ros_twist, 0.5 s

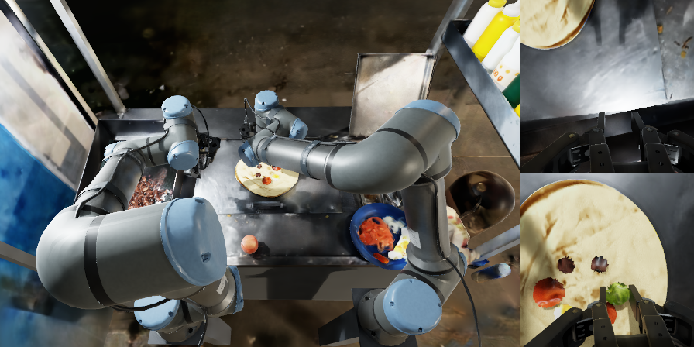R 566 41 265, 0 0 -100, 100 -4 0, 27. L 440 281 356, 0 0 -100, -98 20 0, 31. Camera -114 38 1181, 55 3 -83, 2 -100 -2

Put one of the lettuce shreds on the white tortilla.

right_twist: {linear: {x: 0.000, y: -0.001, z: -0.025}, angular: {x: 0.00, y: 0.00, z: 0.00}}
right_gripper: {position: 0.022}
left_twist: {linear: {x: 0.000, y: 0.000, z: 0.000}, angular: {x: 0.00, y: 0.00, z: 0.00}}
left_gripper: {position: 0.031}
